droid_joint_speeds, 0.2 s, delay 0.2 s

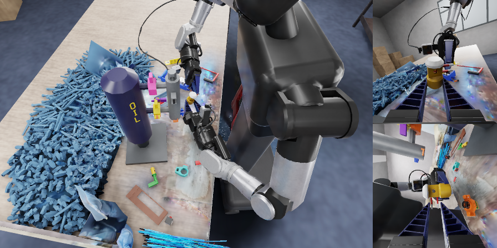R joints -49 -78 96 -92 -8 -68 14, 204 -139 173, -3 99 -13, 26 -11 -96, 26. L joints -7 30 -52 -96 -24 -31 68, 232 -114 152, 27 -95 13, -92 -29 -25, 34. Camera 278 469 887, -3 -53 -85, -100 5 0

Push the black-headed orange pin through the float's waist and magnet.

[0.01, -0.12, 0.03, 0.26, 0.04, -0.37, 0.02, 0.76, 0.00, 0.00, 0.00, 0.00, 0.00, 0.00, 0.00, 1.00]
